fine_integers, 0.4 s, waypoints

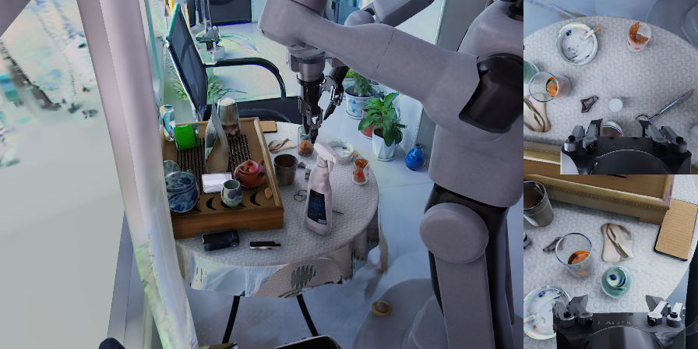R 544 -229 95, 22 36 -91, 86 -51 0, 81. L 443 -4 161, -1 -9 -100, -79 61 -5, 46. Camera -102 963 867, 47 -64 -61, -81 -59 -1
54390,-22917,9534,-24991,-14183,-5535,8069,44309,-363,16130,13574,-27804,1208,4553

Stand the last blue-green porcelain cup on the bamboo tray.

56412,-19706,2522,-24897,-14449,-5532,7956,44309,-362,16130,13577,-27804,1213,4712
